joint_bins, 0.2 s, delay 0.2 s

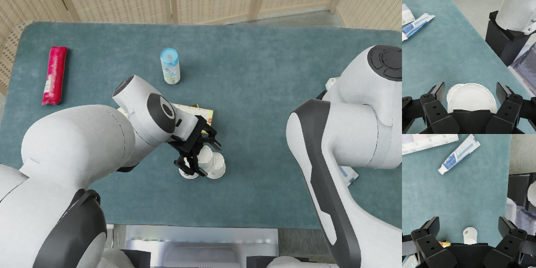R joints -1 -41 -1 -153 0 112 44, 329 -257 327, 0 1 -100, -100 1 0, 85. L joints -14 1 -8 -150 -61 127 98, 311 -21 138, -31 -64 -71, -90 44 0, 75. Camera 51 -1 1100, 33 1 -94, 5 -100 1

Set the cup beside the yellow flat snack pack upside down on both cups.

128 128 128 128 128 128 128 255 131 120 130 128 135 122 122 254
